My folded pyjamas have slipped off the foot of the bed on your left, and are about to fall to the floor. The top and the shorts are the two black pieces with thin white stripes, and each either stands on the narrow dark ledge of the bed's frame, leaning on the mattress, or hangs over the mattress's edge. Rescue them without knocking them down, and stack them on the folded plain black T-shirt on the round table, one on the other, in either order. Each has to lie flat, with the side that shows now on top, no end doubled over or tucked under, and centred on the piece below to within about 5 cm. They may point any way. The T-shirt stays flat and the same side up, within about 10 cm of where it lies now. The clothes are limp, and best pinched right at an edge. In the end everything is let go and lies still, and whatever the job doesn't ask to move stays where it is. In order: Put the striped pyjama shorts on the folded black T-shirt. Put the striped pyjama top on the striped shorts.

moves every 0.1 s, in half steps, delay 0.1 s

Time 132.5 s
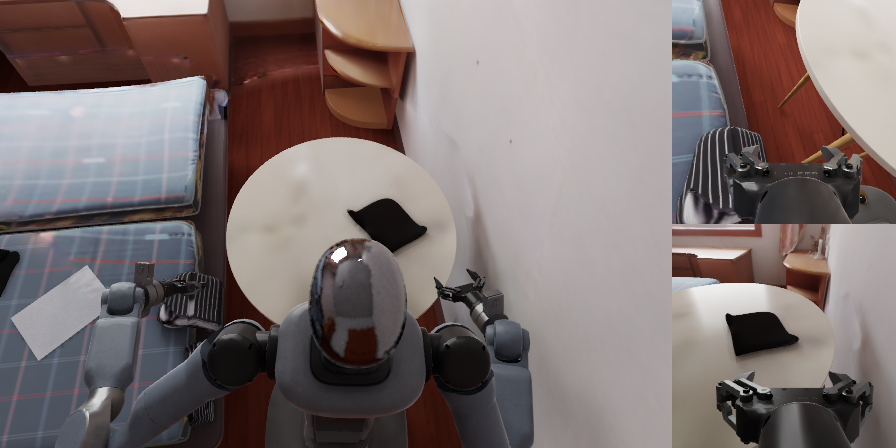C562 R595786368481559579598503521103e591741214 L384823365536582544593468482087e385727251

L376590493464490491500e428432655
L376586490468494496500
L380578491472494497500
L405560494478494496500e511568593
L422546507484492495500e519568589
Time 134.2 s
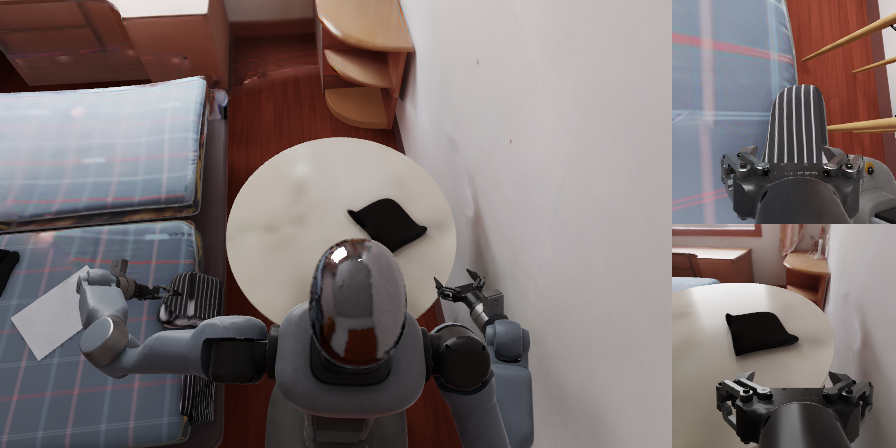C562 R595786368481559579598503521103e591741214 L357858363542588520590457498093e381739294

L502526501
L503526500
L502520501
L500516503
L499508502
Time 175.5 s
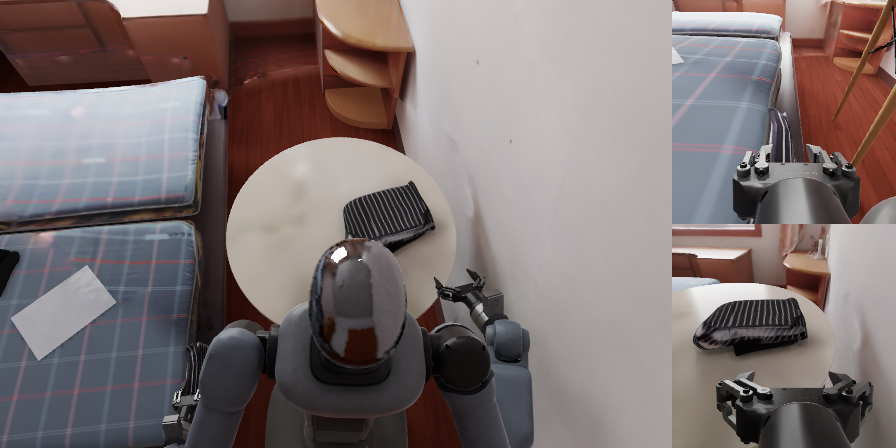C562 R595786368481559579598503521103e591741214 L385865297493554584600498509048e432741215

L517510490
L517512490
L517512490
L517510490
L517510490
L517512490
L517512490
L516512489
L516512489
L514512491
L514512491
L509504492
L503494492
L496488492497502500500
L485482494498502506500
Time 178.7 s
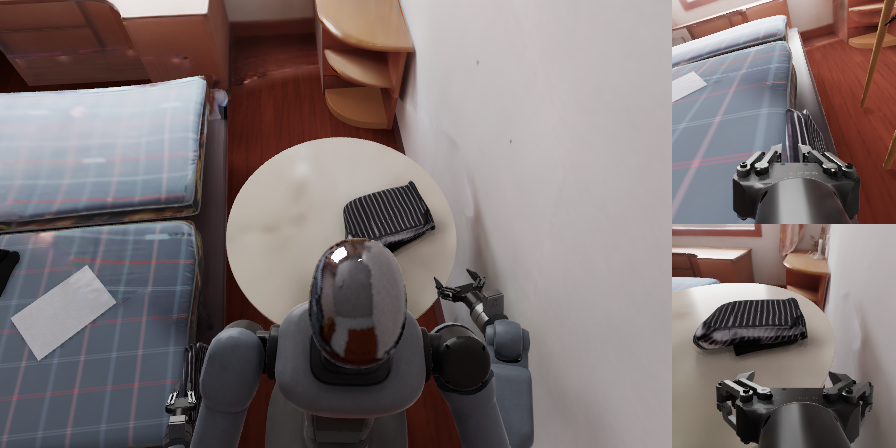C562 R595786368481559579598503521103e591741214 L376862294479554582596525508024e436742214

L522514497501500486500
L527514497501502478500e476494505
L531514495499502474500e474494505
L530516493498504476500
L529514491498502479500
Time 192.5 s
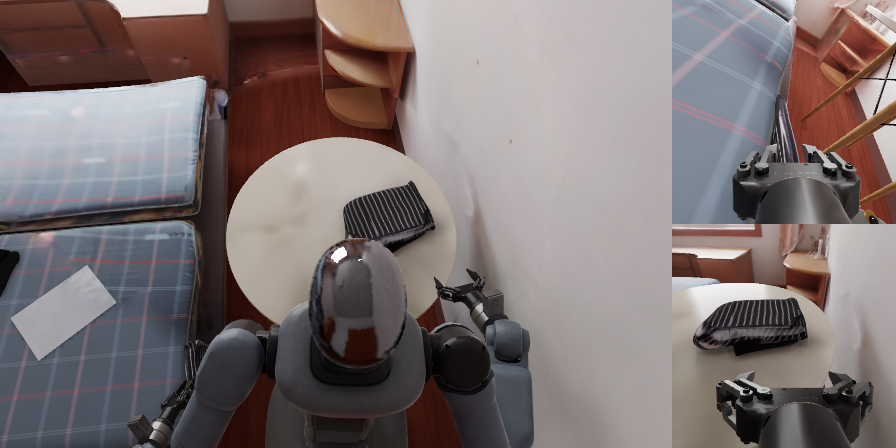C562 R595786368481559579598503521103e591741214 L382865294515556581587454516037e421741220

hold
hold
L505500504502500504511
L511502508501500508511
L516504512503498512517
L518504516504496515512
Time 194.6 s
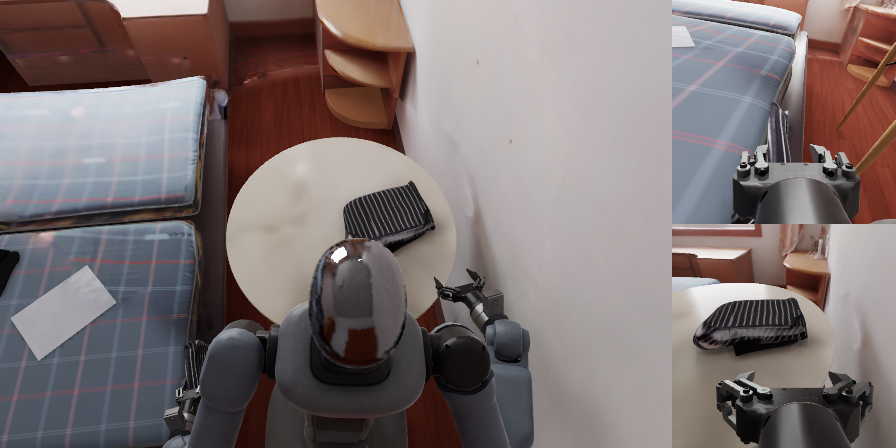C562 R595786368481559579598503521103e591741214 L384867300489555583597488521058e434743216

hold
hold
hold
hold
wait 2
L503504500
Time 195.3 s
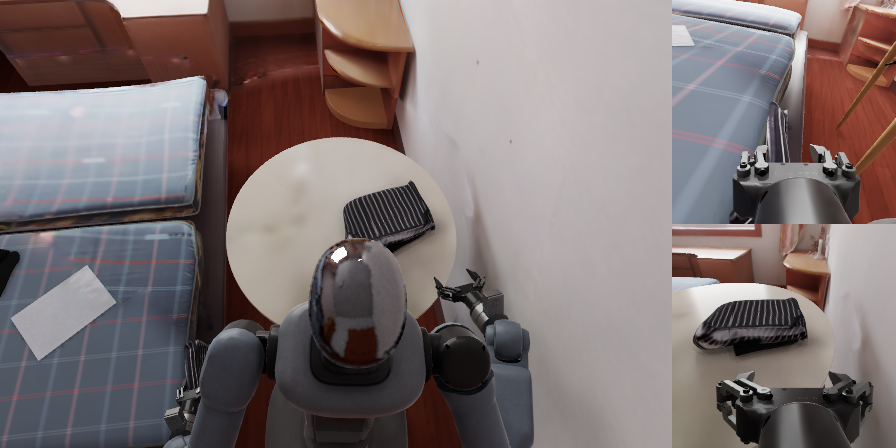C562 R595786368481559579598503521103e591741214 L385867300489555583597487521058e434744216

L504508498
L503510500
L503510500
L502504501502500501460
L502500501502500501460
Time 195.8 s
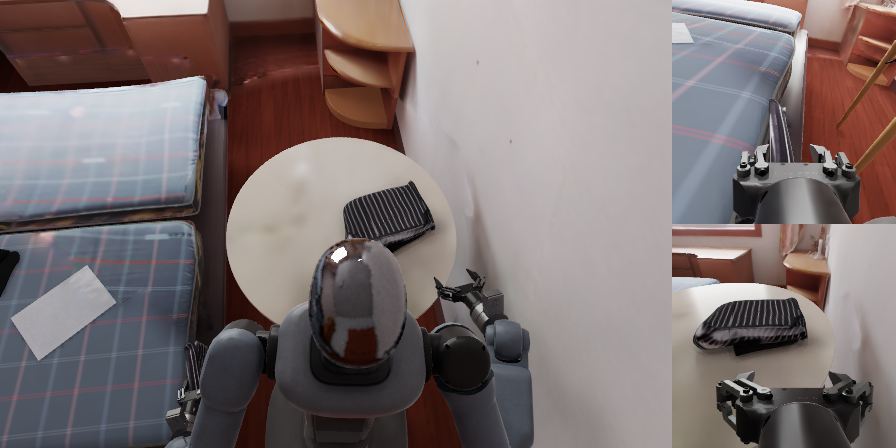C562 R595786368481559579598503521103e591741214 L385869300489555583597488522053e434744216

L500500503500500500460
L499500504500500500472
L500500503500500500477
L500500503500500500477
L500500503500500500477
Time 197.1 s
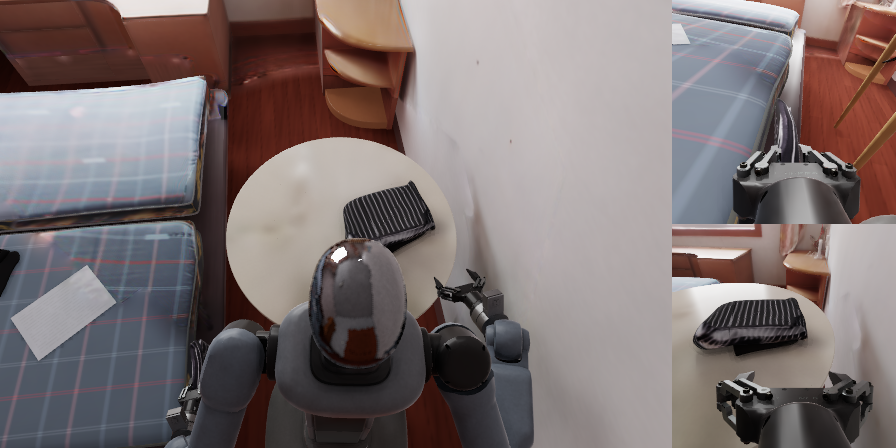C562 R595786368481559579598503521103e591741214 L386868300490556583597488520025e434743215

L480470497500508507490
L477470498498512509490
L474468498501512508490
L477468498501510508490
L478472496500508507490
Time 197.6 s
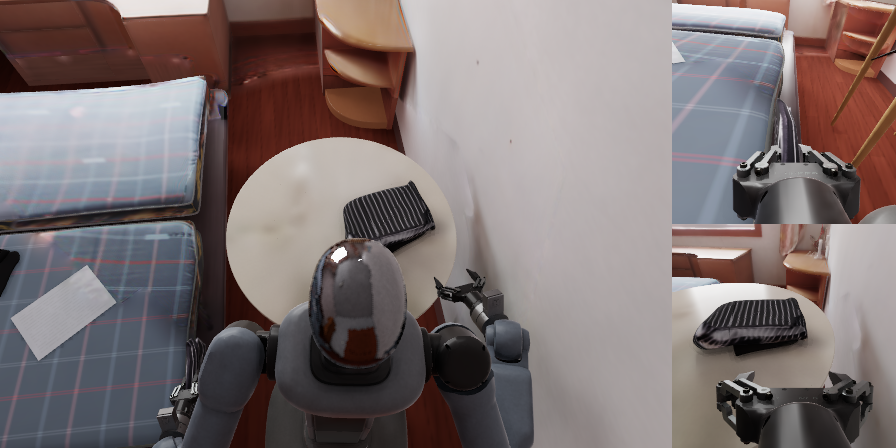C562 R595786368481559579598503521103e591741214 L383861300495556583599494511024e430738214

L480472497501506506490
L486480499
L493490500
L494494501
L494494501
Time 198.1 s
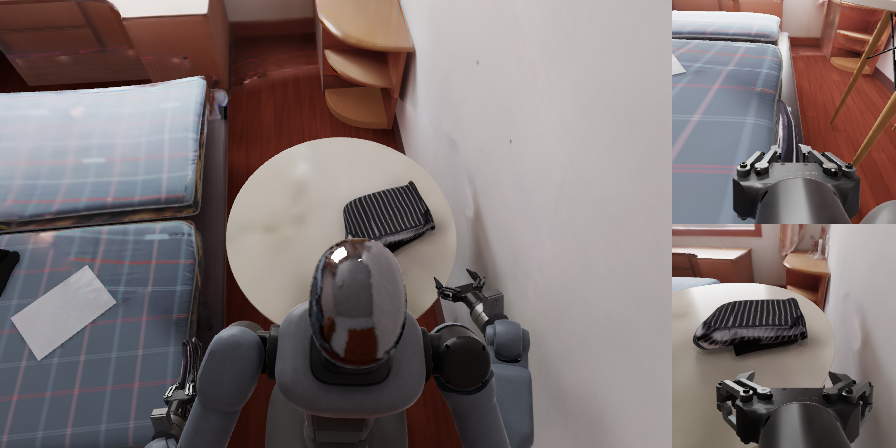C562 R595786368481559579598503521103e591741214 L380857300496555583600496507024e428735213

L494496498
L494496498
L496496499
L496498499
hold
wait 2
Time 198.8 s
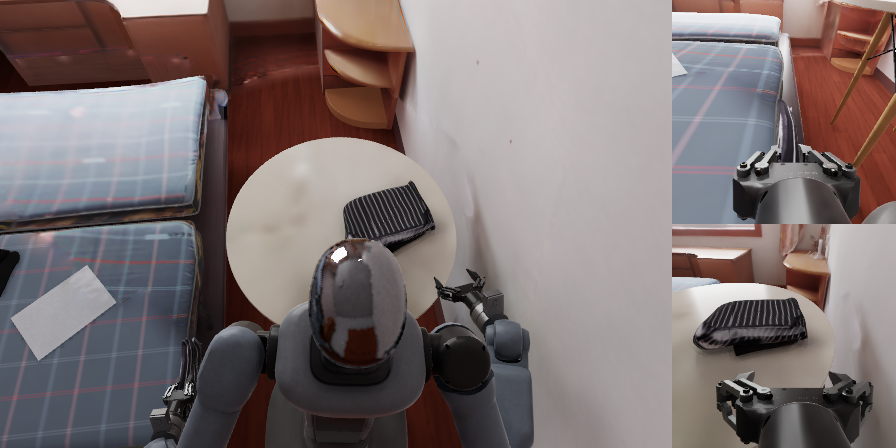C562 R595786368481559579598503521103e591741214 L380857300496555583600497507024e428735213

hold
L502478501
L502458501500502500490
L505430504
L507414508
L509392512500502500490
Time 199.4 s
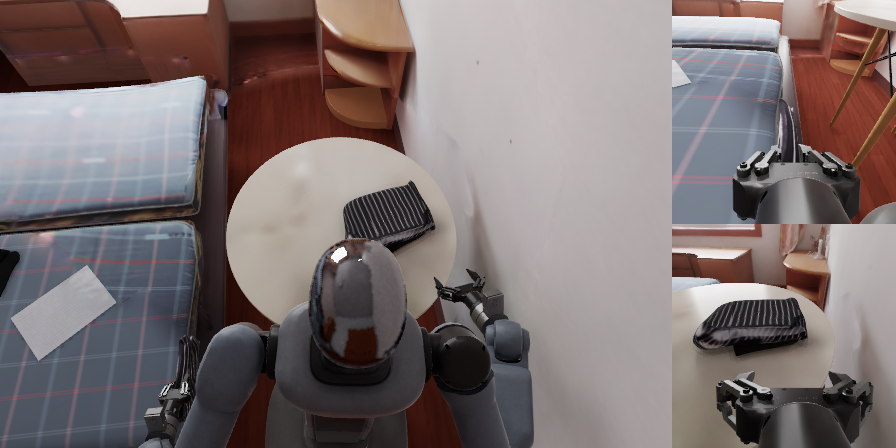C562 R595786368481559579598503521103e591741214 L379844300496556583600497507024e428723209

L510378513498504499490
L506370519
L503368527500506500490
L498372533503508500490
L491374538502508501490
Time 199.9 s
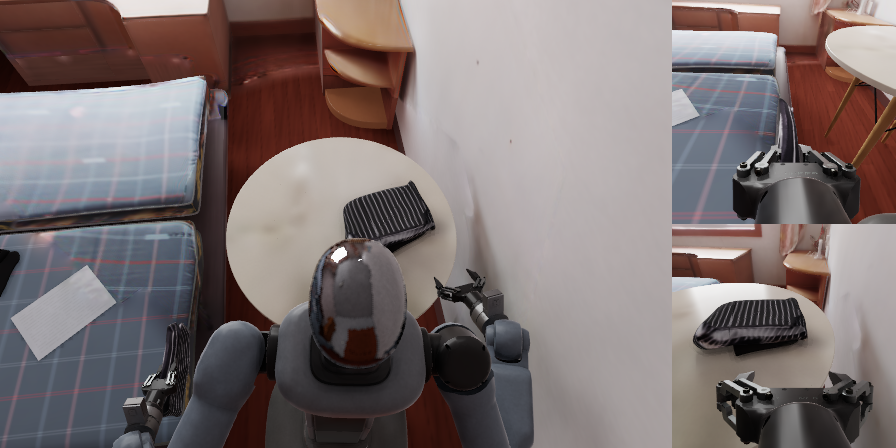C562 R595786368481559579598503521103e591741214 L378812305499556583600496504024e428698205

L490378540500508500490e488404513
L492378544500510500490e486404519
L496388556497514500490
L496394569500518500490
L505408591502524501490
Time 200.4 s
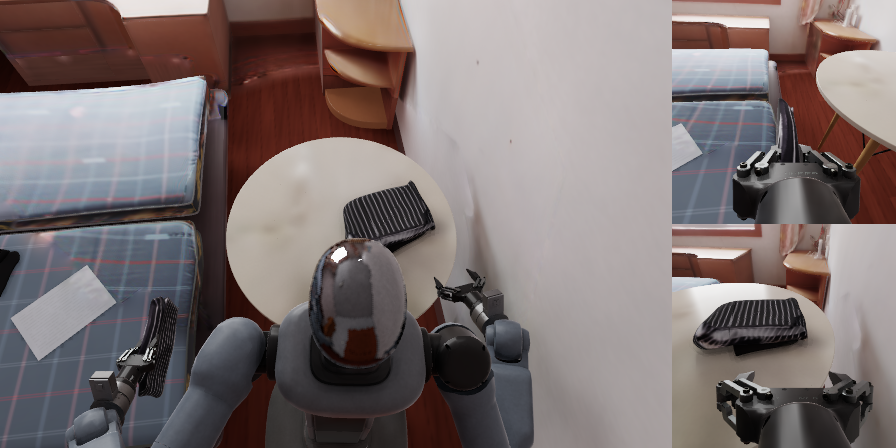C562 R595786368481559579598503521103e591741214 L375781319507556583600496494024e422679210

L505424598499528502490
L512434611500532500490
L510444612500530500490
L512450611499530502490e413492570
L517450612499530502490e416494577
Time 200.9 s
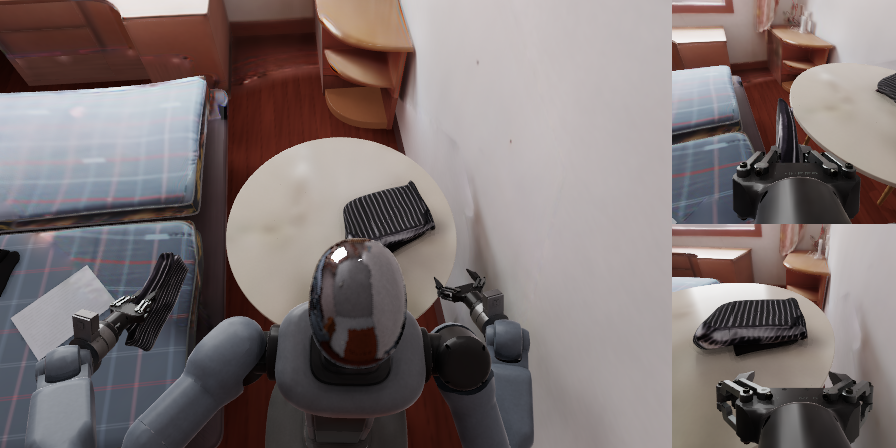C562 R595786368481559579598503521103e591741214 L378764349529556578594496467024e405676223

L531458610499528502490
L538460607502526501490
L554466605500524500490
L564472602500520500490
L579478595500518500490e451512576
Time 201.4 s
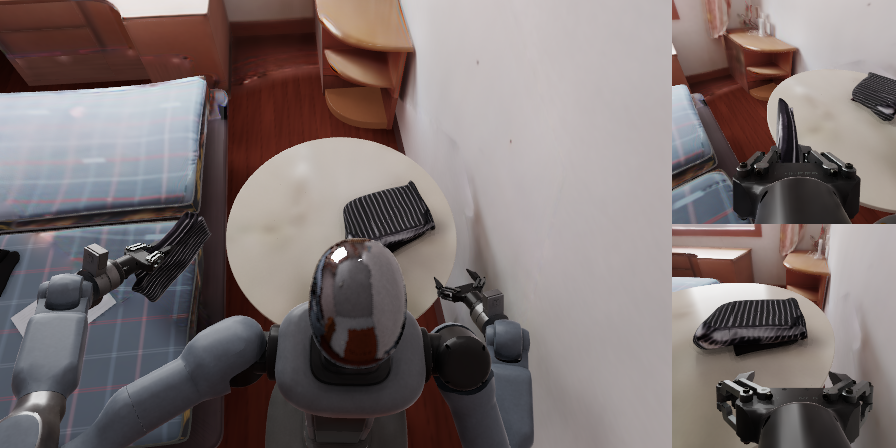C562 R595786368481559579598503521103e591741214 L392754378547556568584496446024e386679243

L586484589500518500490e456514577
L597492581500516500490
L601492579500514500490
L605492573500514500490
L605490573502514501490
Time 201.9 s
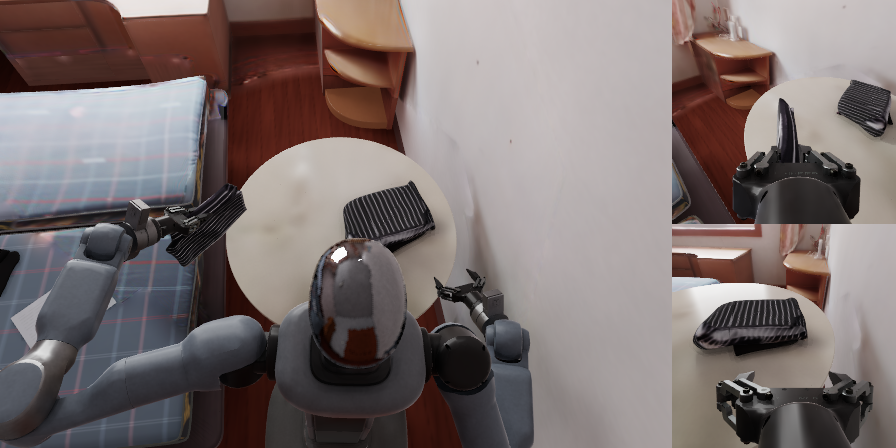C562 R595786368481559579598503521103e591741214 L417752401555556561576496435024e376687264

L610492566502514501490
L614490562503514500490
L618494550500514500490
L621496542500514500490
L626496528501514498490
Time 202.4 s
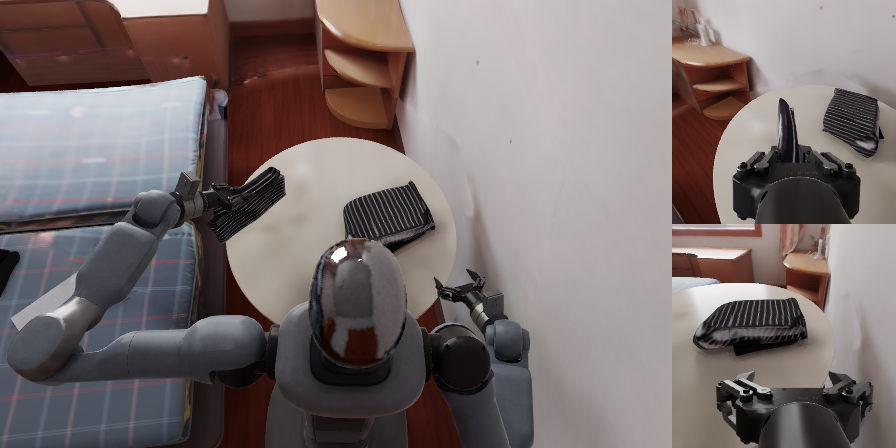C562 R595786368481559579598503521103e591741214 L447752416562556554568496426024e372699288

L629498518501512498490
L628500505502512501490
L631502495502514501490e521556580
L631502485500512500490e526558576
L631510477498512499490
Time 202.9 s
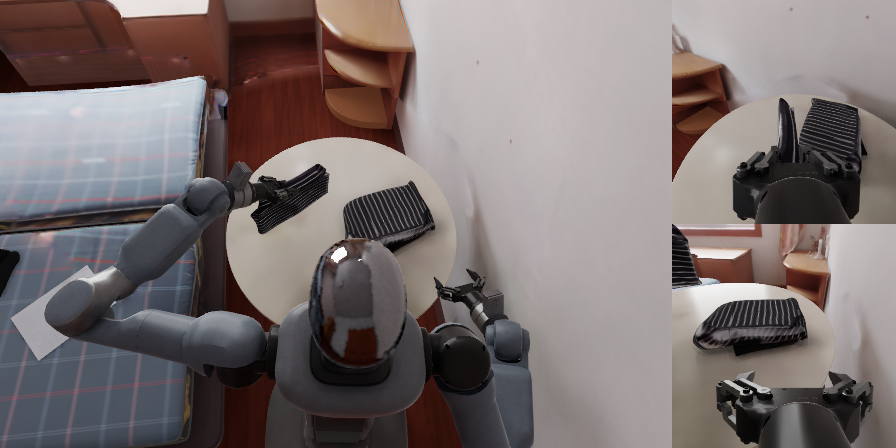C562 R595786368481559579598503521103e591741214 L481752418567556548560496420024e376711310

L629508473500512500490
L628508475500512500490
L629508473500512500490
L628508475502512501490
L626510474502512501490
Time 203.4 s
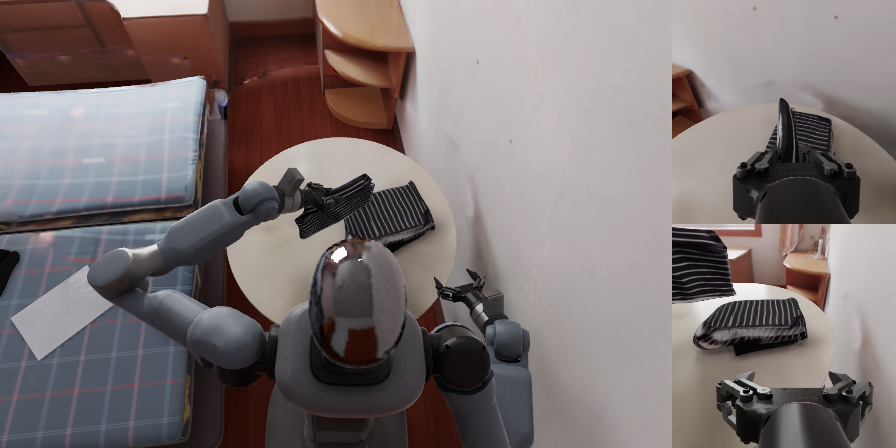C562 R595786368481559579598503521103e591741214 L515755413572556541552496414024e387718332

L625508475500512500490
L618510478500512500490e573504583
L615510483502510501490e577500577
L597508487500508503490
L583506489499506502490
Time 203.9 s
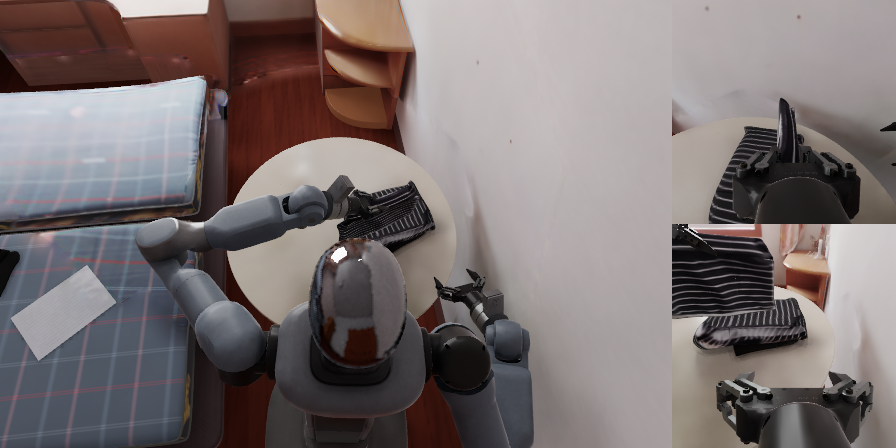C562 R595786368481559579598503521103e591741214 L547757406576556533543496410024e405720352

L558508496502504501490
L546508494e535472531
L538506499500502500490e527460530
L536502499
L519504501
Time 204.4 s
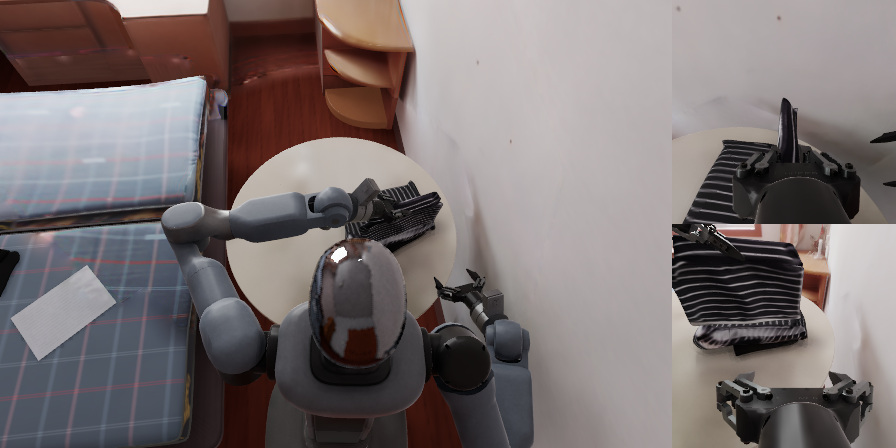C562 R595786368481559579598503521103e591741214 L559757405577555531540496409024e415718360

L504504501e505488506
L496502505e499486502
L496500505
L498500503
L498502503
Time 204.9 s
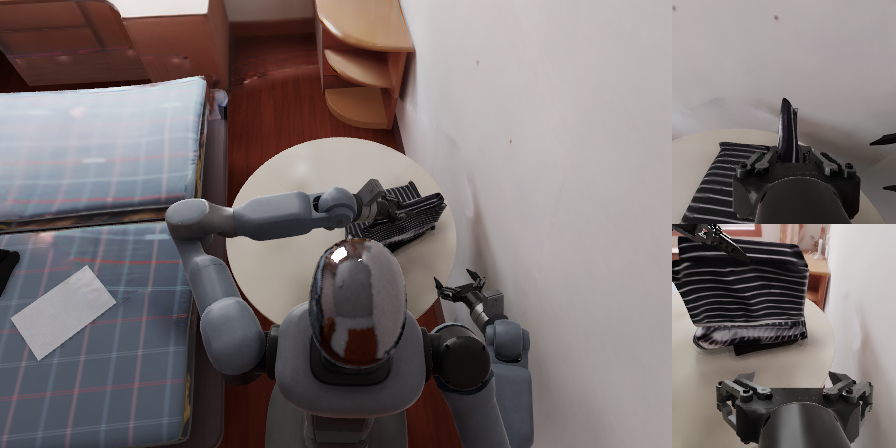C562 R595786368481559579598503521103e591741214 L561758405577556531540496408024e417717362

hold
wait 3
L498514503497502500490
L495528506494502498490
L491536516491498496490
L490536517486498495490e492474501
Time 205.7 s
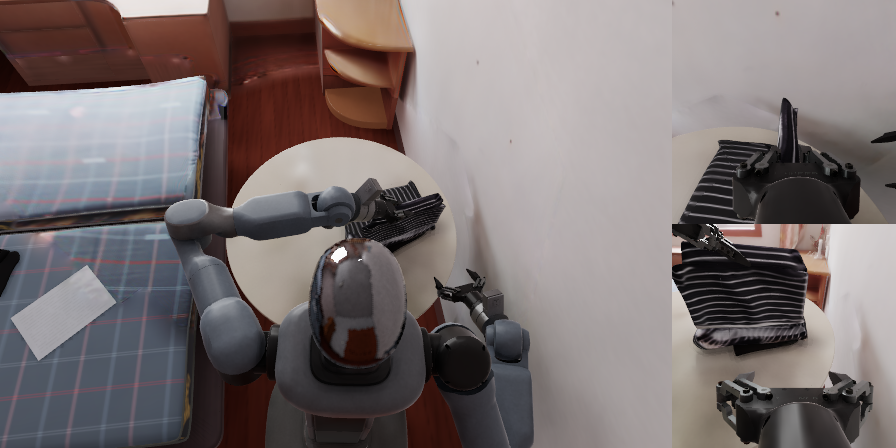C562 R595786368481559579598503521103e591741214 L560762406578555529539492408024e416716361

L487526528479500492490e490460503
L481512543476500489490
L473514557468496486490
L472516559461496481490
L469522569458496479490e508496506
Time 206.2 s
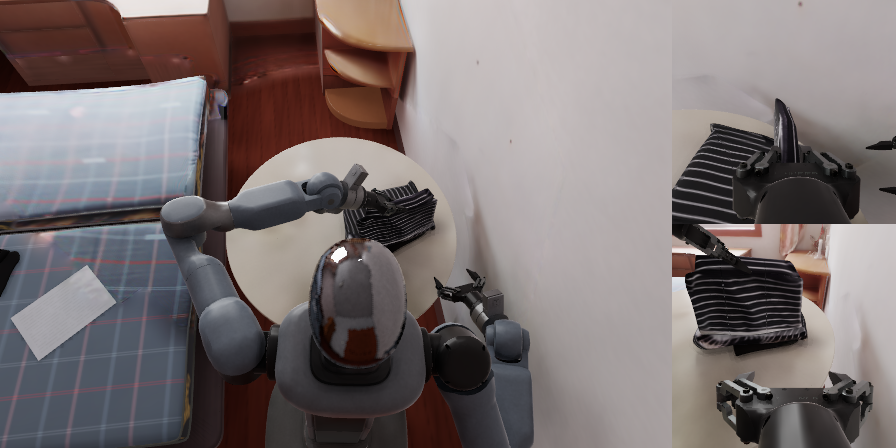C562 R595786368481559579598503521103e591741214 L557768414585551513535463414024e416714361

L467528572457496481490e520494513
L465538574461496486490
L468544571463496485490
L471556563470496487490
L469564562474496491490e556518522
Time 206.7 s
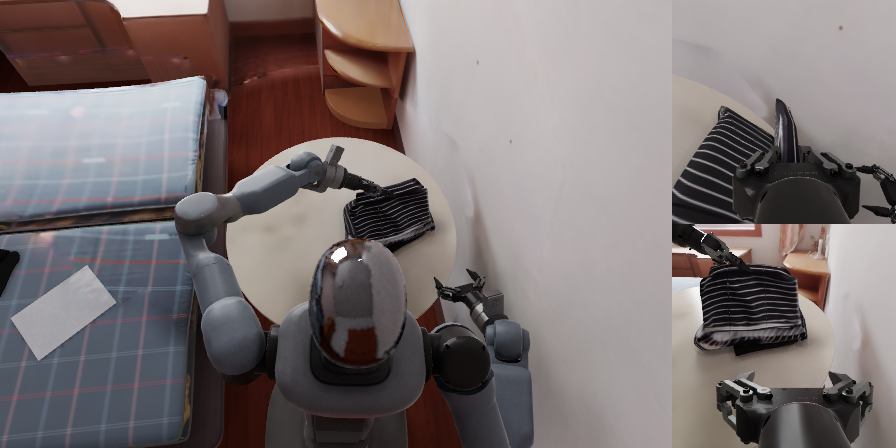C562 R595786368481559579598503521103e591741214 L551776427592539498527433431024e422717364

L473564550482498494490e557512520
L473572547492496501490
L473574537495496504490
L474576528494496505490
L477574521495498506474
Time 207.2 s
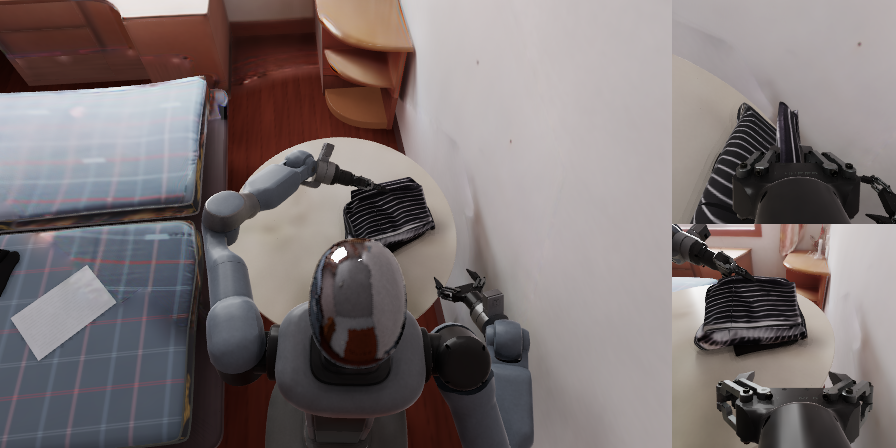C562 R595786368481559579598503521103e591741214 L548786436595530494521423440027e435722368

L478572513495498506473
L481572509495498506472
L484572505495498506471e542522501
L487556500498500506470e527512500
L489540494500500507469
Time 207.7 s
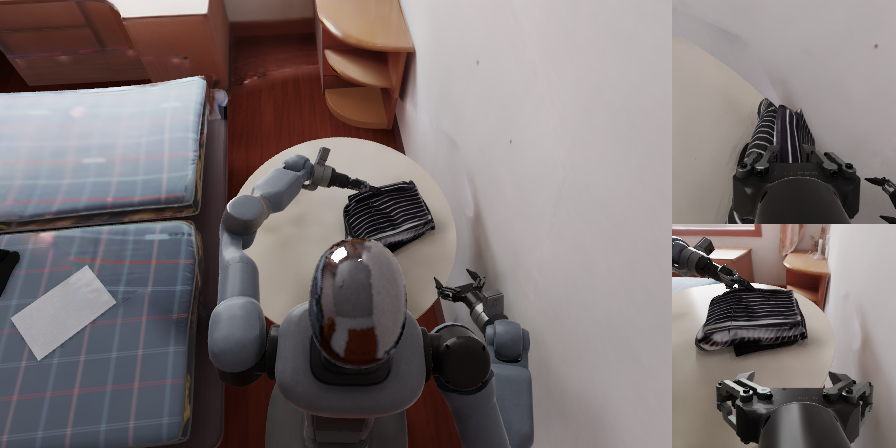C562 R595786368481559579598503521103e591741214 L546796440595529494521421443032e444727368

L492528494500500507468
L494522491
L496520492
L496520492
L498518493
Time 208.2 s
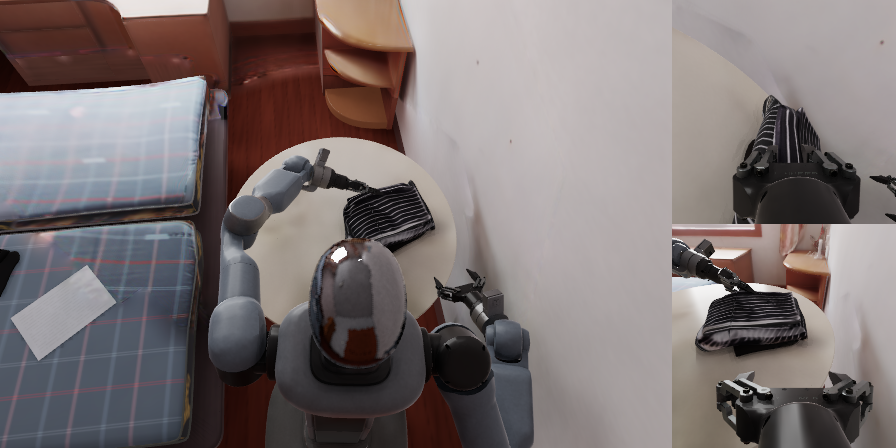C562 R595786368481559579598503521103e591741214 L545798440595531494522421443033e445727368

L499512494
L500506497
L500506497
L500504497
hold
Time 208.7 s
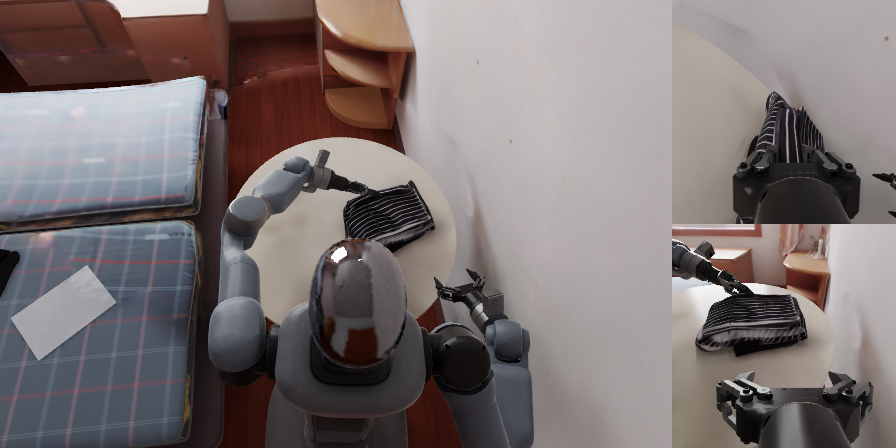C562 R595786368481559579598503521103e591741214 L544799440594532494523421443034e445727368

hold
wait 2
L500498500498500499516
L500496500498500499516
L482488511500496497514
L462486524501492498505
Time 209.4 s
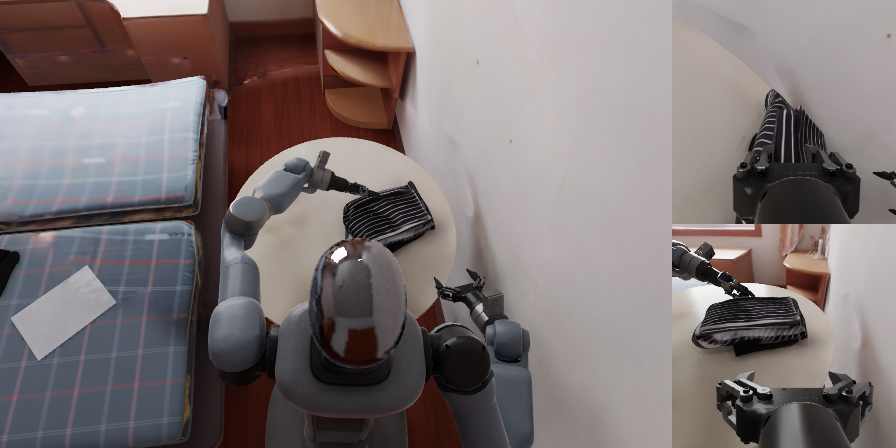C562 R595786368481559579598503521103e591741214 L544800439594533494523421443046e444727368

L444484536501488498500
L448470534501488496500
L449456519504488498500
L442448507506488502500
L433426480507488508500
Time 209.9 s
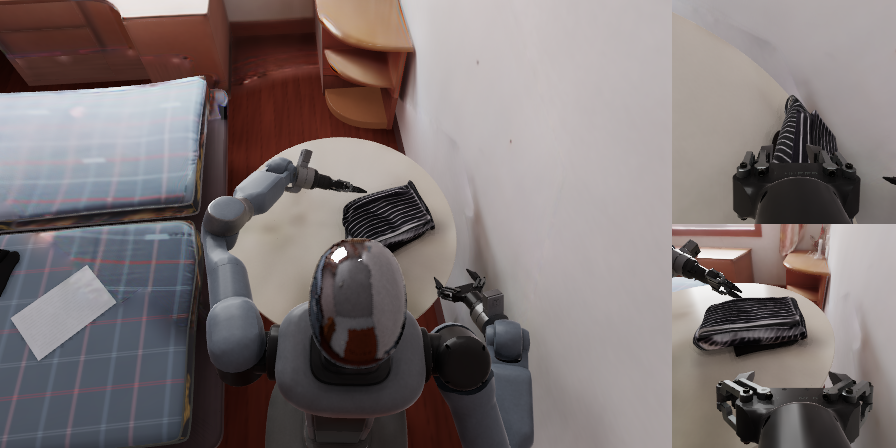C562 R595786368481559579598503521103e591741214 L527800444593537504533423445049e430723365

L428410459507486510500e359410445
L428400449508488509506e370410434
L434412444509490512506
L453428456507492508505
L468438466506494505500
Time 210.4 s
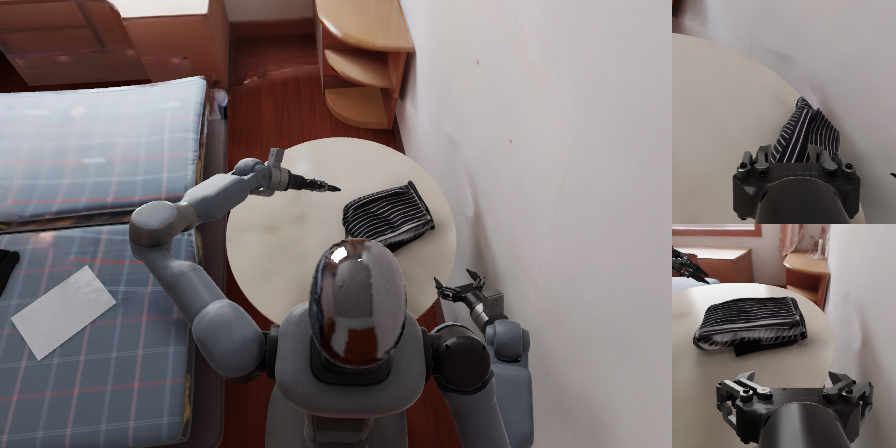C562 R595786368481559579598503521103e591741214 L501784435584550521553434447054e399706350

L491460481
L506470495
L512480501
L508480506
L508480506
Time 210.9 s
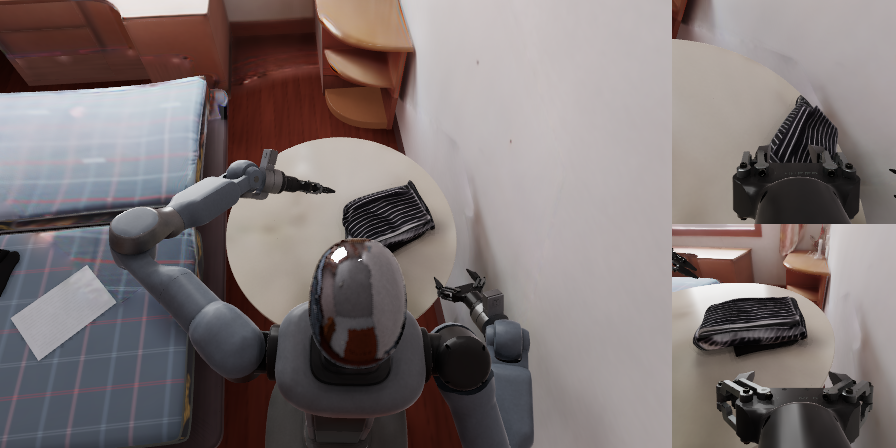C562 R595786368481559579598503521103e591741214 L499781432582552523555436447055e393702344

L508480506
L504486505
L502490504
L502494504
L500494503
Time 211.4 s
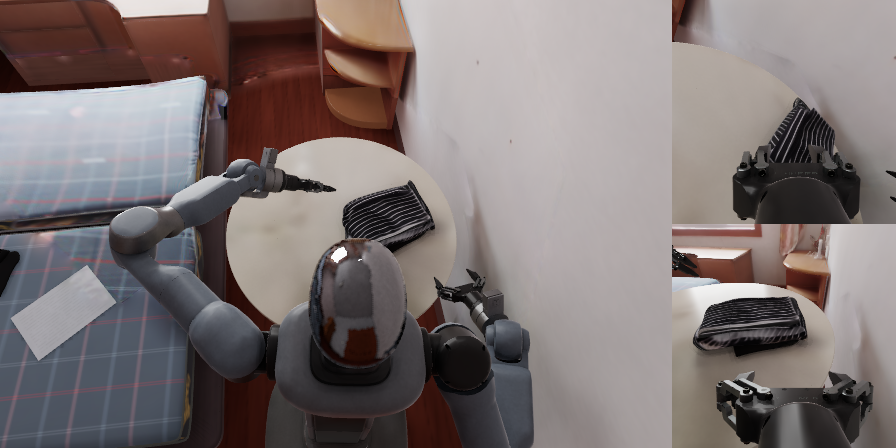C562 R595786368481559579598503521103e591741214 L500779433583551523554435446055e393702345

hold
hold
hold
hold
hold
